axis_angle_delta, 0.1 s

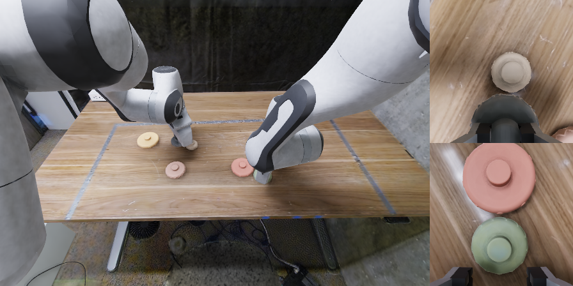R 443 -151 60, 0 0 -100, 87 -50 0, 43. L 597 178 71, 0 1 -100, -86 -50 0, 21. Camera 20 37 629, 69 0 -72, -2 -100 -1

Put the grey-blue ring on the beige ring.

right rotation: -0.54 0.79 0.29 0.1; gripper: 4.4
left position: -0.1 0.0 0.4; rotation: -0.70 0.58 -0.42 0.5; gripper: 0.0
